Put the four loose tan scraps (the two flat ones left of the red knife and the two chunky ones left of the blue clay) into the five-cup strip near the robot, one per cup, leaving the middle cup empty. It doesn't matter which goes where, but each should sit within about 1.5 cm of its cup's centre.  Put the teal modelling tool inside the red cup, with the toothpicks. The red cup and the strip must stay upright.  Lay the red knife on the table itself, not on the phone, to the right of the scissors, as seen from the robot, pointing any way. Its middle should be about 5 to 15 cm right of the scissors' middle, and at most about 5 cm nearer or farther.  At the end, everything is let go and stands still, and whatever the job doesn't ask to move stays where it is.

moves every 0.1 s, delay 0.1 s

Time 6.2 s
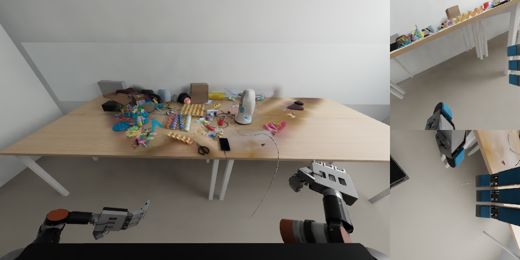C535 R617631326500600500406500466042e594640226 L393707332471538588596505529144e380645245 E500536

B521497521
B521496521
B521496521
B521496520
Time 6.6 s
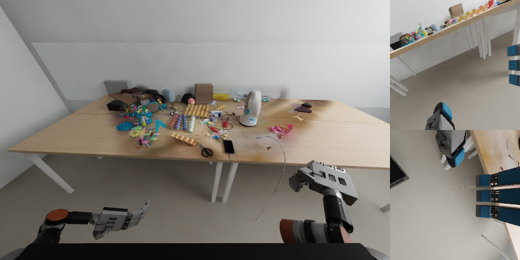C535 R618628330500600500406500466042e595636230 L394704336472538588596505529144e380641250 E500536

B521496520
B521497520
B521497520
B521497521
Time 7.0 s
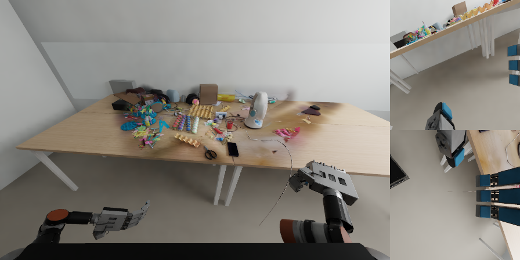C536 R621630326500600500406500467042e596638227 L397706335472538588596505528144e382643248 E500536

B521497521
B521497521
B522497521
B522497520
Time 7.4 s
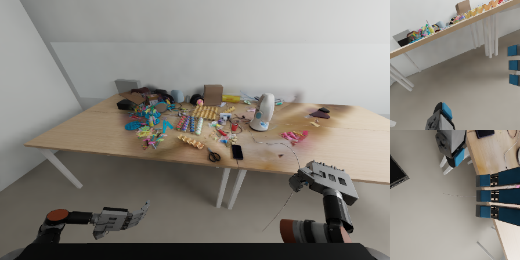C536 R613630323500600500405500468042e588639224 L389706334473538589596505527144e374644248 E500536

B522497520
B521497520
B521497520
B521497521
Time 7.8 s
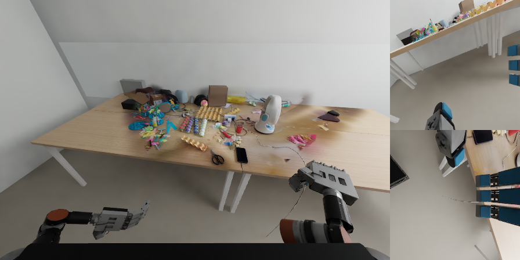C536 R613630328500600500406500466042e589639228 L388706335472538588596505528144e375644248 E500536

B521498521
B521498521
B521498520
B522499520
